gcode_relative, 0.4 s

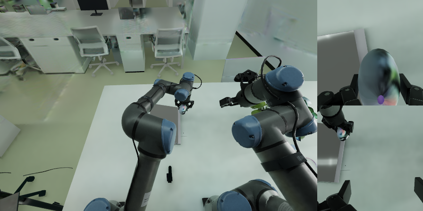R 380 -339 421, 47 0 -88, 0 -100 0, 88. L 649 -184 91, 0 1 -100, -26 -97 0, 58. Camera -64 18 935, 67 -1 -74, -4 -100 -2

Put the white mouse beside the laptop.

T2 G91 G1 X-58.0 Y-93.0 Z-4.1 A-0.1 B0.0 C9.8 S40.4
